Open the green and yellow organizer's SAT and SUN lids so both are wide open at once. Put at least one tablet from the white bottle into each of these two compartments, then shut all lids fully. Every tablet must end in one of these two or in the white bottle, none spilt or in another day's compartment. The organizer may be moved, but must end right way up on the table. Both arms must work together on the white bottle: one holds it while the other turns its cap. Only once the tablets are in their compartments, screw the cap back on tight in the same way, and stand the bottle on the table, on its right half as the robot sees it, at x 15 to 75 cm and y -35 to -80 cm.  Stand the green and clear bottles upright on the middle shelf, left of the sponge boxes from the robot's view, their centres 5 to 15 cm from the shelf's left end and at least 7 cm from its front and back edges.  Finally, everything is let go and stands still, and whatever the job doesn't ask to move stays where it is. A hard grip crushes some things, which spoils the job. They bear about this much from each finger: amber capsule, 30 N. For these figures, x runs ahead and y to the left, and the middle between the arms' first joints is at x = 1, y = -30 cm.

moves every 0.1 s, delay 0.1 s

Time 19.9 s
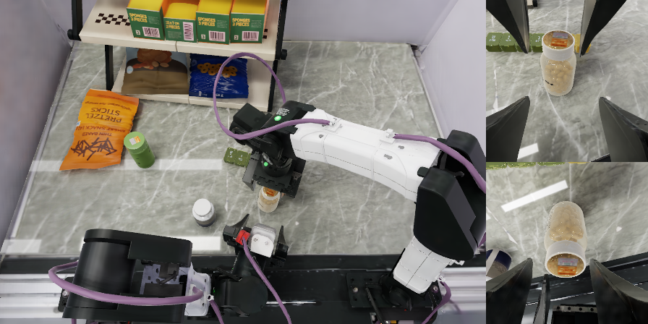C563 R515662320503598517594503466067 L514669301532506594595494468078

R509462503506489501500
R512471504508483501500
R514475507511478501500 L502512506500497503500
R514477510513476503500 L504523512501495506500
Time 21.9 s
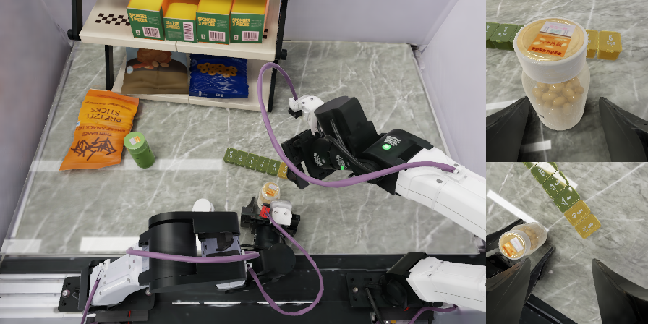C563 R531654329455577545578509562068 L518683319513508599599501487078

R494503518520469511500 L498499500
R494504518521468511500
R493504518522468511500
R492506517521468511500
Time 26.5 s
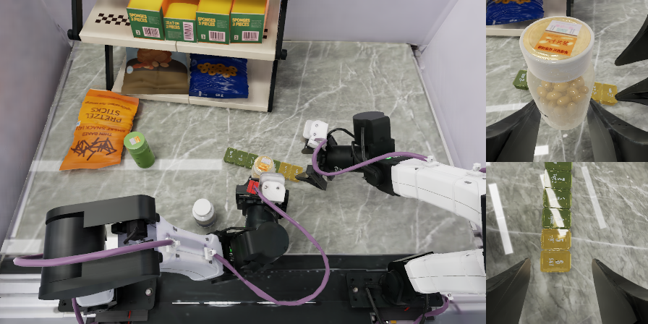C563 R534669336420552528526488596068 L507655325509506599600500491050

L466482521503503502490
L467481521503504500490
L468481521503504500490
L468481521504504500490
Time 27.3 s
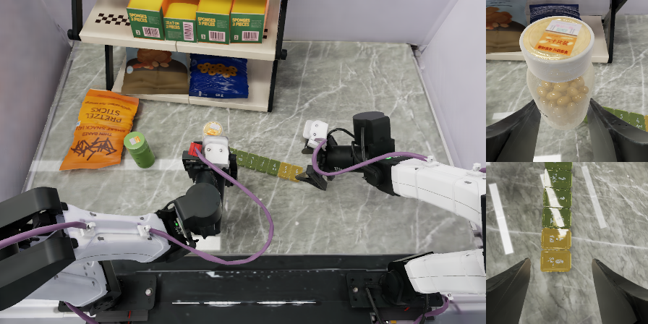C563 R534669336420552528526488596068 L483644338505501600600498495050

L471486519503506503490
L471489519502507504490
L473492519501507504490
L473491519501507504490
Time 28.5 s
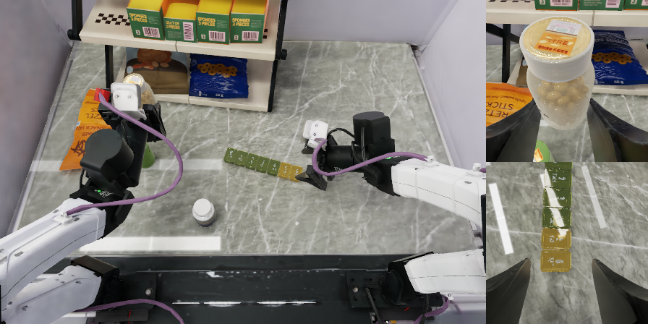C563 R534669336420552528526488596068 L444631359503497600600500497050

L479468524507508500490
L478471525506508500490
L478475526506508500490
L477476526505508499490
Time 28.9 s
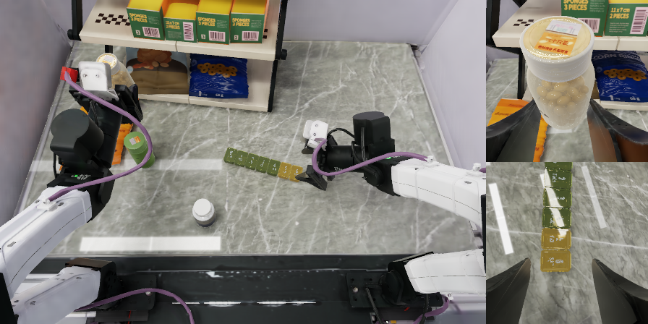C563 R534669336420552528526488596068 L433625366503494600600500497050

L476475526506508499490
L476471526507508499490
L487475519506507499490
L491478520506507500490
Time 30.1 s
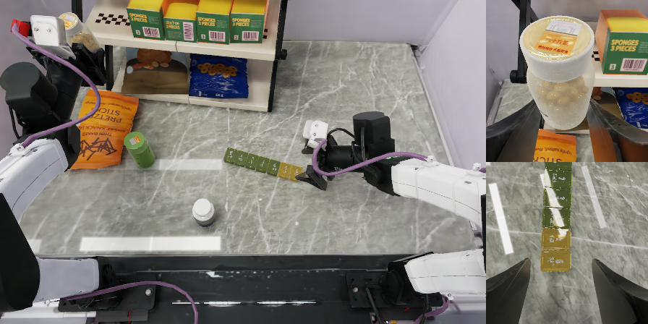C563 R534669336420552528526488596068 L420617381508492599600499492050

L501491515503503500490
L501491515503502500490
L501491513503502500490
L502491510503502500490
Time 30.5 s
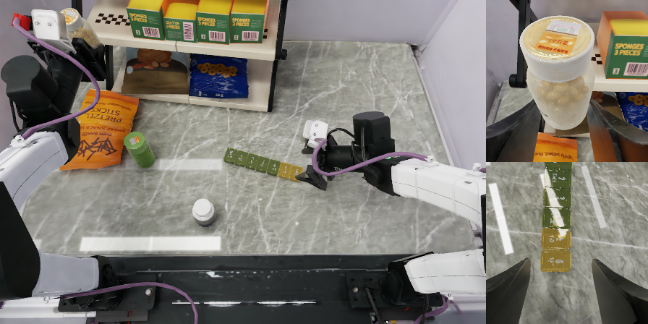C563 R534669336420552528526488596068 L420617384508492599600499492050

L502491508504502500490
L502491507504502500490
L501491507504502500490
L501490506504502500490
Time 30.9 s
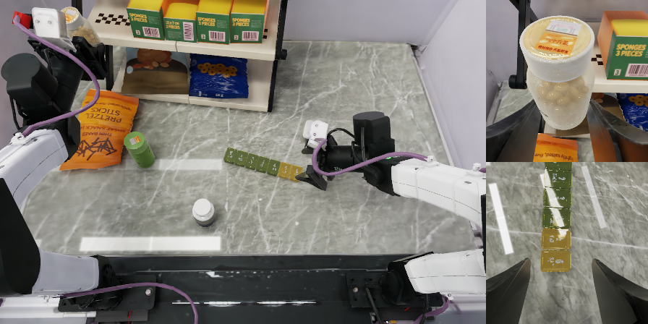C563 R534669336420552528526488596068 L419618384508493599600499492050

L502490505504502500490
L503490503504502500490
L502492501503501500490
L501495501
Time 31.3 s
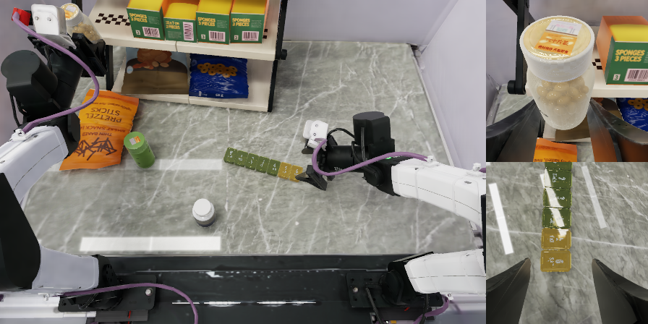C563 R534669336420552528526488596068 L420616386509490599600499491050

hold
hold
hold
hold
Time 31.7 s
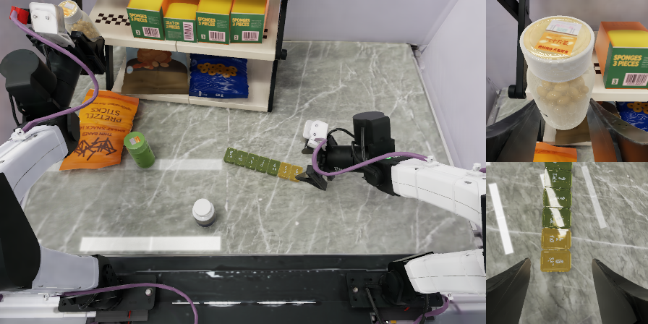C563 R534669336420552528526488596068 L420615386509489599600499490050

hold
R497509499496501499500 L498502510
R495518498491502498500 L497503521500498501490
R495524498489502498500 L499506530499498501490
R496527500489502497500 L500509532497499501490
R495522503492501498500 L504508531497500501490
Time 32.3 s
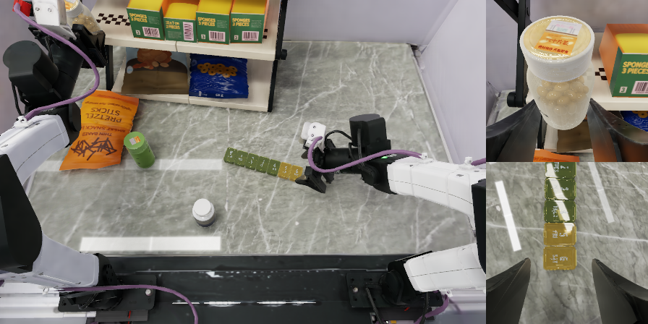C563 R535676335422557524529498596068 L419617395510490599599499490050

R494517506494500498500 L505507531497500501490
R493510506496500499500 L504513526496499502490
R493505505 L504520521494499502490
R494500503 L503525515492499502490
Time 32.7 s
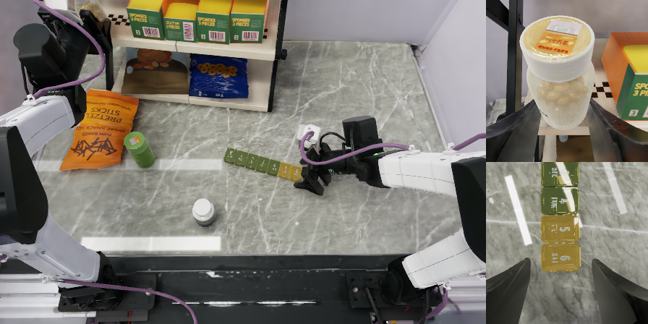C563 R535680336422559522529503596068 L421619403511491599599498489050

R494500503 L502525513491498503490
R494499503 L502524512492498503490
R494500503 L502524511492498503490
R495500503 L503523513492498502490
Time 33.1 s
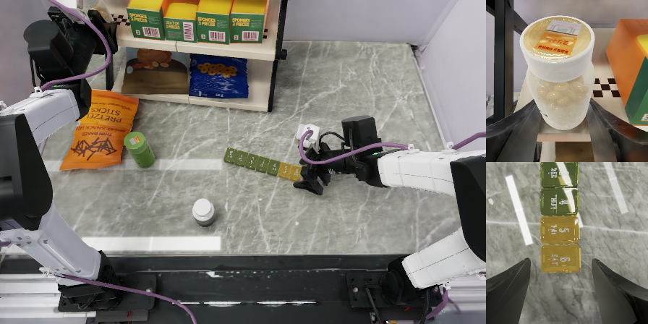C563 R534680336422559522529503596068 L421623407511496599599498489050

R497500503 L502521515492498502490
R499500502 L503519518493498501490
L504519519493499501490
L504519517493499501490
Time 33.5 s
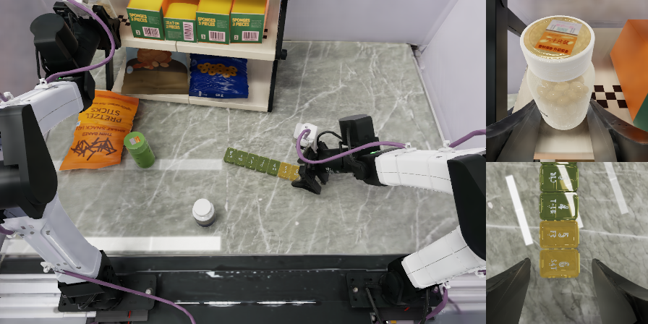C563 R533680336422559522529503596068 L421624413511497599599498489050

L505519515493499501490
L504519513493499501490
L505519513493499501490
L504519513493499501490
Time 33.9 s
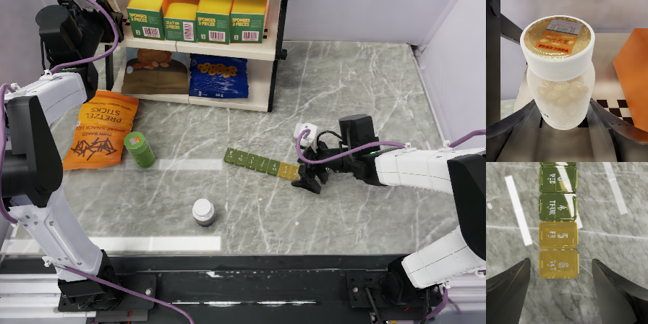C563 R533680336422559522529503596068 L422624418511497599599498489050

L504519514493499501490
L505519514493499501490
L505520514493499501490
L505521513492498501490
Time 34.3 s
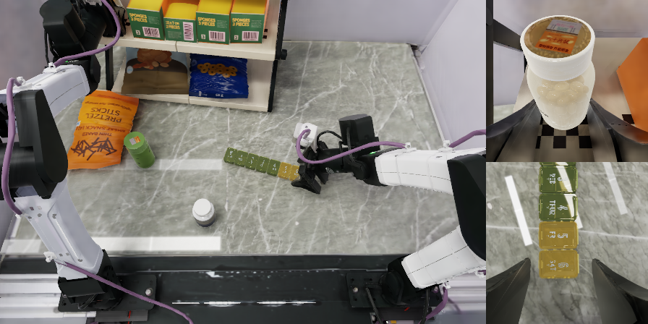C563 R533680336422559522529503596068 L423624423512497599599498488050

L504521513492498501490
L504522515491498502490
L504522517490498502490
L504521518490499502490
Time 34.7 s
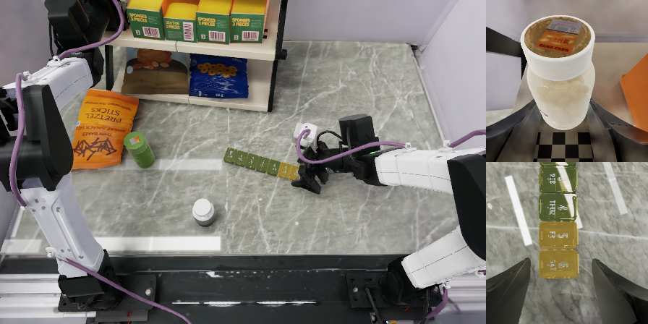C563 R533680336422559522529503596068 L423624429511499599599498489050

L505521516490499502490
L504520512490499502490
L504517508492499502490
L504515505493499502490
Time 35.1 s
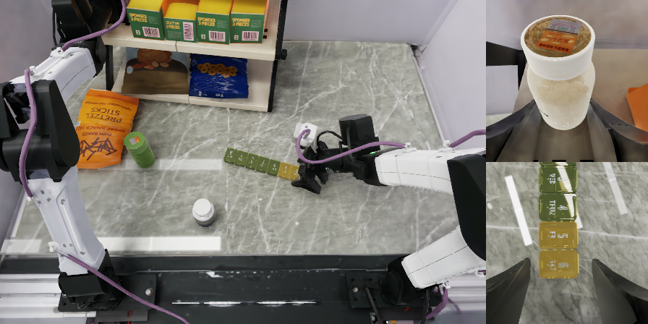C563 R533680336422559522529503596068 L424625433511502599599498489050

L505512504494499502490
L505510505495500502490
L505508505496500502490
L505506505497500502490
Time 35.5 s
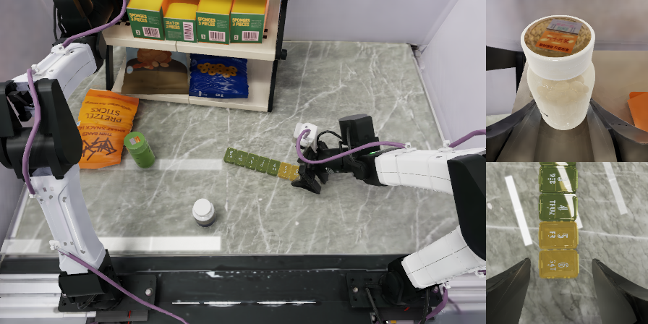C563 R533680336422559522529503596068 L424625435511503599599497489050

L505506503497500502490
L505506501497500502490
L505506500497500502490
L505506499497500502490
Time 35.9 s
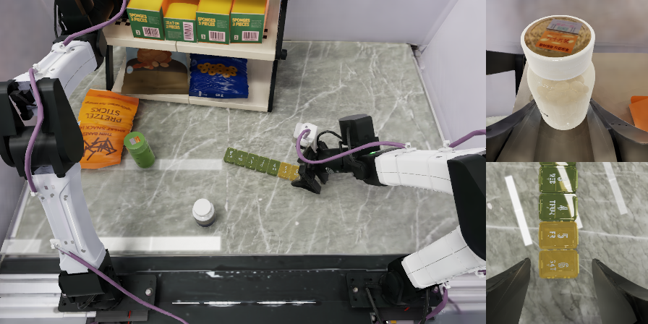C563 R533680336422559522529503596068 L424625436511503599599497489050

L505506500498500502490
L505506500498500502490
L504505500498500502490
L502505499
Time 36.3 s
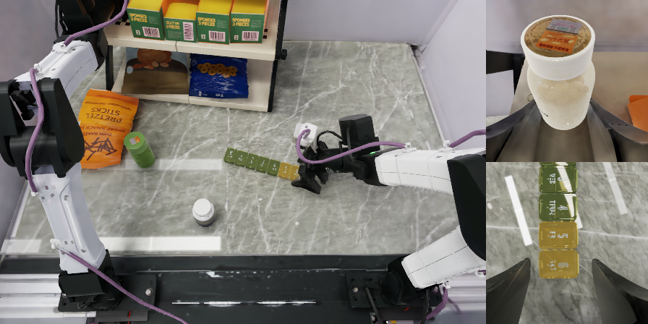C563 R533680336422559522529503596068 L425625436512504599599498488050

L500505499
L499505499
L499505499
L499505499
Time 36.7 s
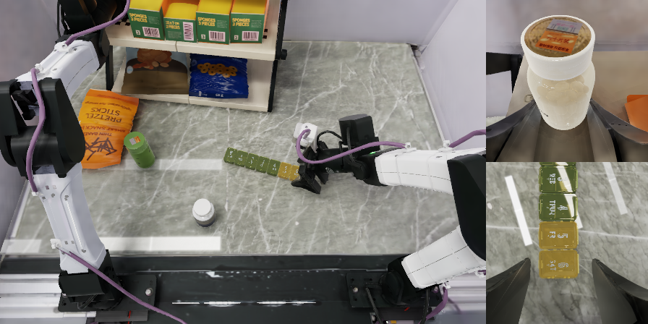C563 R533680336422559522529503596068 L426625436512504599599499488050

L499505499
L499505499
L499504499
L499504499
L499505499
L499505499
L499504499
L499505499
L499504499
L499504499
L499504499
L499504499
L499504499
R500500500500500500468 L499504499499500500518
R500500500500500500468 L499504499499500500518
R500500500500500500477 L499504499499499500517
hold
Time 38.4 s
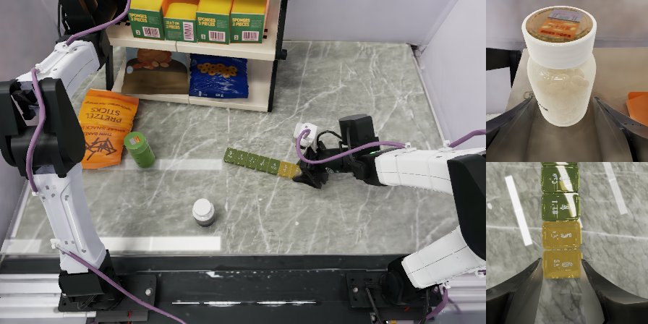C563 R533680336422559522529503596041 L426626436512506599599499488066

hold
hold
R500500499500500500506
L498497490
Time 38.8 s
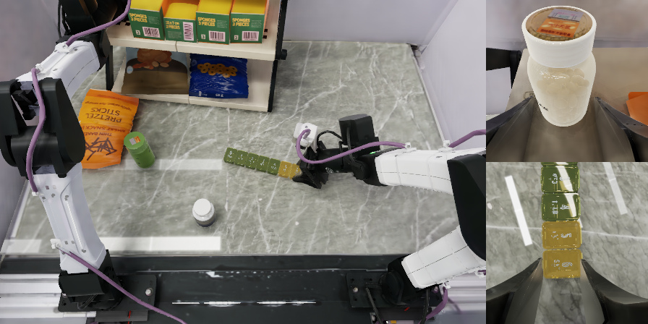C563 R533680336422559522529503596041 L426626435511505599599499489066

L497495480501500500500
L496494467
L497493460
R507500494 L497492456
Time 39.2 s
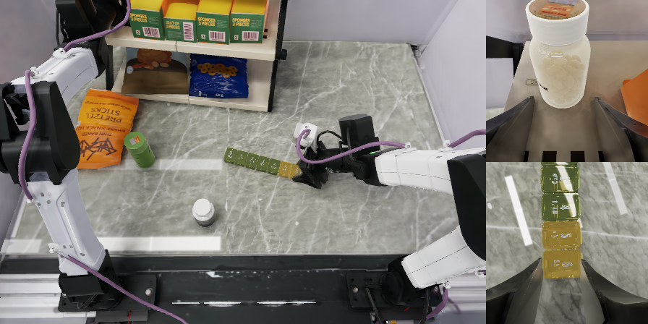C563 R533680336422559522529503596041 L426626427510505599599499490066

R513500488 L494492455
R515500487 L494492467503502500500
R519500480 L494491467503502500500
R523500478499501500500 L496490465503503500500
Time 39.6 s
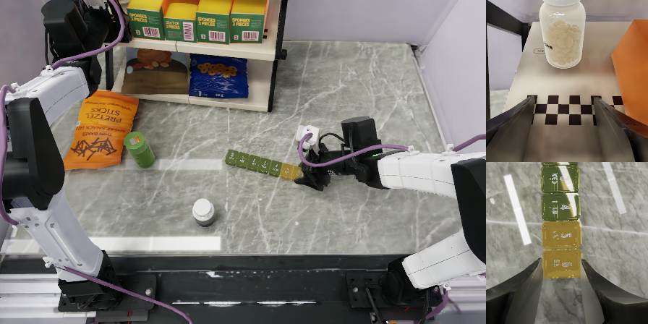C563 R536680334423560523529501596041 L423626413508505600600500492066

R520500479 L497490469503503500500
R520500477 L497489465502504500500
R519501477 L498488465503504500500
R518501477498499502500 L498488465503504500500
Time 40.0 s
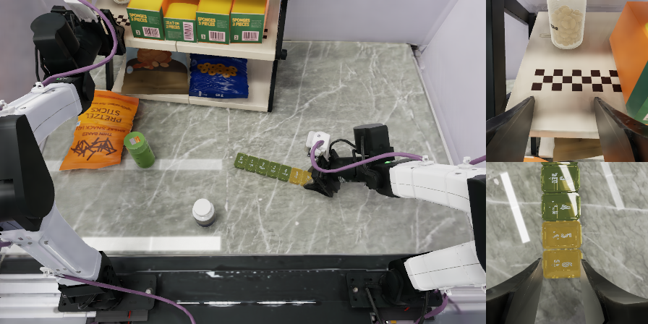C563 R542680330424560525531500595041 L421625402508506600600499492066

R518501476498499502500 L500488462503504500500
R517500476498498502500 L501487461503505500500
R516501475498498502500 L502485459503506500500
R516500476498498503500 L514481463505511503500
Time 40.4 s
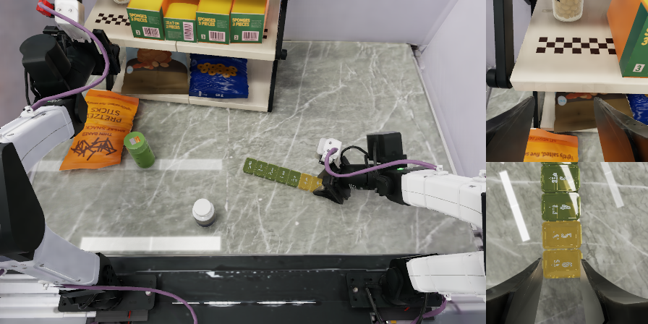C563 R547679326425561526532500595041 L420629390508511599600498492066

R514501475498498503500 L525480469507517505500
R512501477498498503500 L532487476506519506500
R506501480498498503500 L538496479504522507500
R502501484497497503500 L542499481504524507500
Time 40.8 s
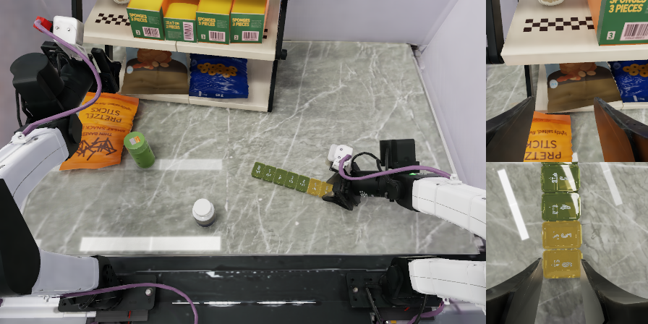C563 R551679323425561526532499595041 L426631380520513597598501480066

R499501487497498503500 L540495484505523507500
R499501488497498503500 L545495484506525507500
R499501490497499503500 L547495483506526508500
R499501490497499503500 L543494484506524507500
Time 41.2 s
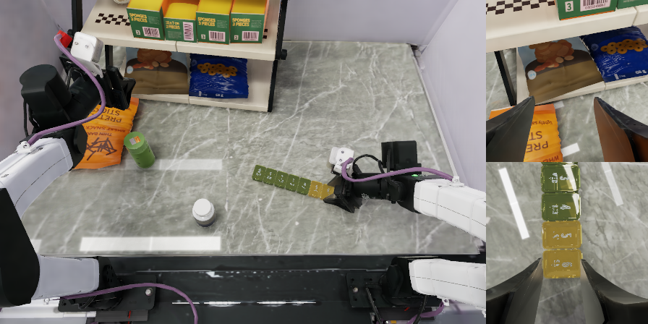C563 R551679322425561525531499595041 L434636375534516592593505464066

R499500491497499503500 L545495483505525507500
R499500493498499503500 L546496482505525507500
R500499496 L542496483505523506500
R499500498 L544499481505524506500
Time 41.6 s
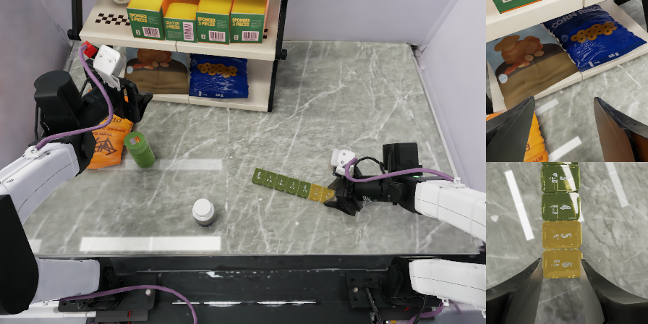C563 R551680319423559523531503595041 L446640369552521583583509446066

L544500480504525506500
L541499482505523506500
L543500480504525506500
L543502479504525506500
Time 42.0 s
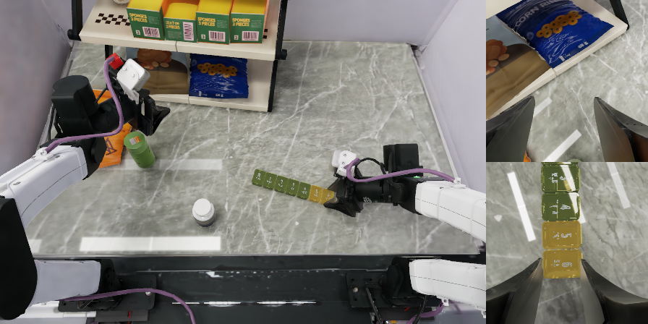C563 R551680319422559523530503595041 L455644365563526573573512433066

L540501481504523505500
L542502481503524504500
L542505481503525504500
L539504483502523504500
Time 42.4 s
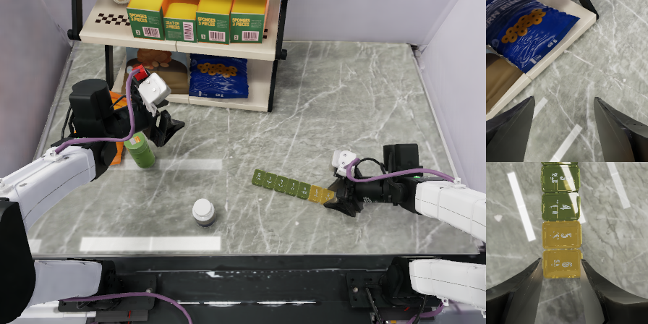C563 R551680319422559523530503595041 L467650357574533558557515419066

L541505483502524504500
L543503484502525504500
R501500502 L540497488504523502500
L542497488504524502500
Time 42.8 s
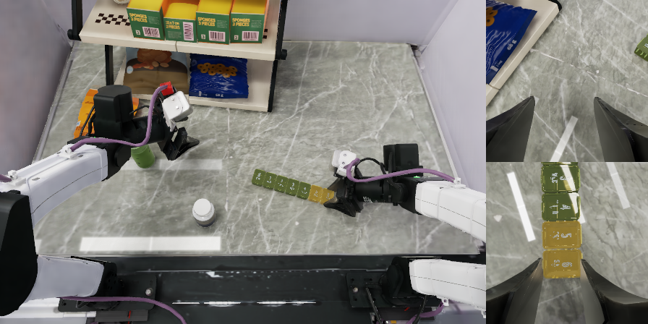C563 R551679319422559523530503595041 L475656351581540544542514410066

L542498486503525502500
L540496488503523501500
L542498487503524501500
L543500485502524501500
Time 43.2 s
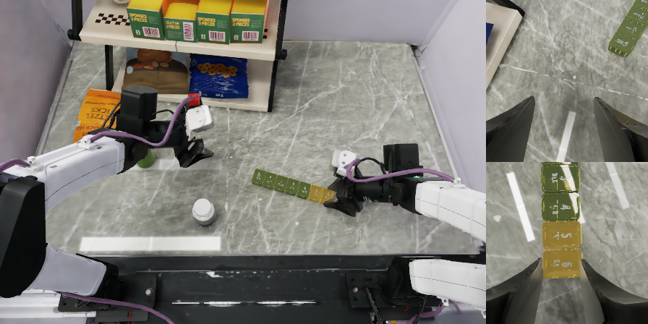C563 R551679319422559523530503595041 L486661345584547526522514403066

L540498487502522500500
L542499485501523500500
L543500484501524499500
L541498487501522499500
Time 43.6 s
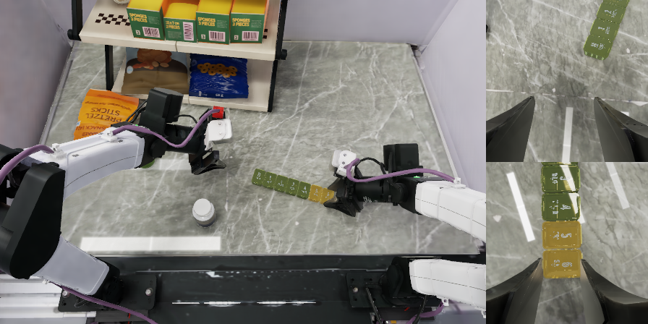C563 R551680319422559523530503595041 L494665341584552511505513401066

L540498486500522498500
L535496488500519497500
L533494490500518497500
L530493491500516496500
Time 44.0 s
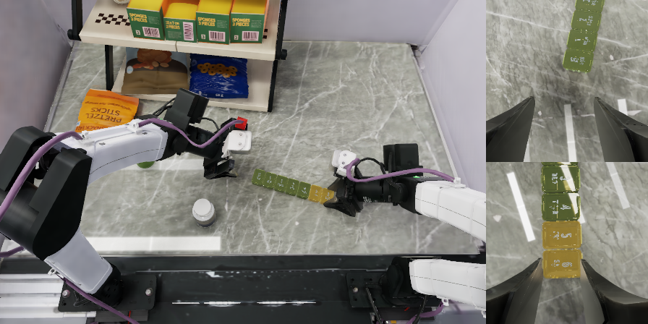C563 R551680319422559523530503595041 L502670336582558496487510401066

L527492492500514495500
L522489495500511494500
L521488496500509494500
L521487497500509493500
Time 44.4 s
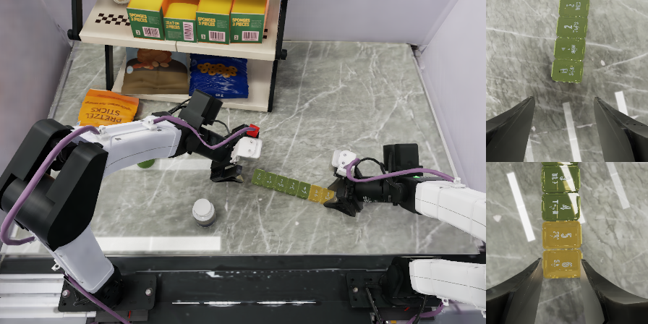C563 R551680319422559523530503595041 L505672334580559490481509402066

L523487498500509493500
L523488497500510493500
L523489497500510493500
L523488497500509493500
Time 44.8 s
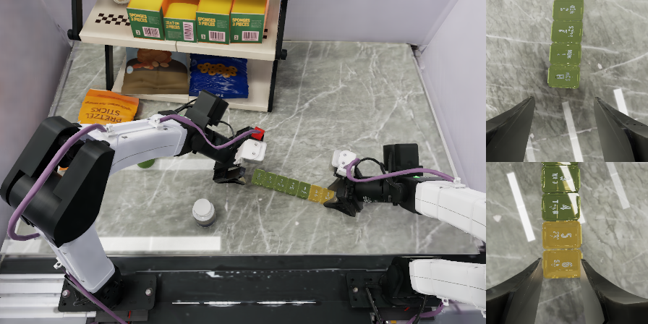C563 R551680319422559523530503595041 L507673332578561486476508403066

L520486498500508493500
L518485500500506492500
L517484501500505492500
L516484502500505492500
